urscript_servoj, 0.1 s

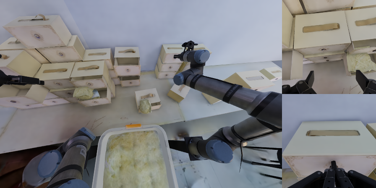R joints -65 -106 -103 -8 72 13, 751 -373 325, 82 3 -57, 3 -100 -1, 0. L joints -44 -52 -110 -87 71 43, 366 541 435, 47 2 -88, 1 -100 -2, 88. Camera 89 17 785, 49 -6 -87, -5 -100 4
servoj([-1.1428, -1.8495, -1.7912, -0.1463, 1.2564, 0.2283]) # right
rq_move(255) # right
servoj([-0.7595, -0.9154, -1.9139, -1.5129, 1.2413, 0.7438]) # left
rq_move(0) # left

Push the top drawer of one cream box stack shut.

servoj([-1.1473, -1.8587, -1.7740, -0.1553, 1.2587, 0.2258]) # right
rq_move(254) # right
